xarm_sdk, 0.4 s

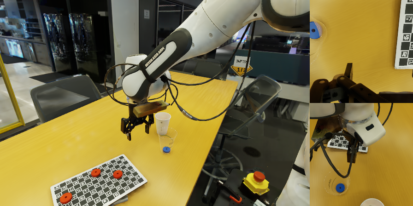R 554 46 115, -7 3 -100, 20 98 2, 83. Camera 120 451 561, 59 -68 -43, -74 -67 4
arm.set_servo_cartesian([553.8, 46.0, 115.2, 179.1, -4.4, 168.6])
arm.set_gripper_position(848)

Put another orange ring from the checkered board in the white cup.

arm.set_servo_cartesian([533.3, 159.6, 77.0, 180.2, -3.8, 168.1])
arm.set_gripper_position(850)
